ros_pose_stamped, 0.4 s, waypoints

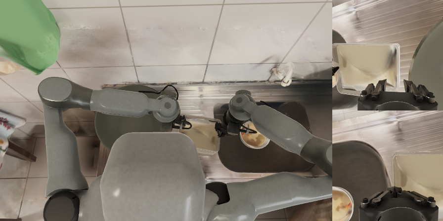R 315 -329 225, -6 4 -100, 20 98 3, 4. L 354 -130 281, 10 -23 -97, 20 96 -20, 41. Camera -14 -49 1293, 40 -2 -92, -2 -100 2
right_pose: {position: {x: 0.3150, y: -0.3286, z: 0.2252}, orientation: {x: -0.102, y: -0.994, z: -0.018, w: 0.034}}
right_gripper: {position: 0.0037}
left_pose: {position: {x: 0.3540, y: -0.1298, z: 0.2805}, orientation: {x: 0.096, y: 0.987, z: -0.109, w: 0.061}}
left_gripper: {position: 0.0407}

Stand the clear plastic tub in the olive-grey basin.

right_pose: {position: {x: 0.3183, y: -0.3368, z: 0.2262}, orientation: {x: -0.102, y: -0.994, z: -0.010, w: 0.031}}
right_gripper: {position: 0.0000}
left_pose: {position: {x: 0.3539, y: -0.1300, z: 0.2804}, orientation: {x: 0.095, y: 0.988, z: -0.110, w: 0.061}}
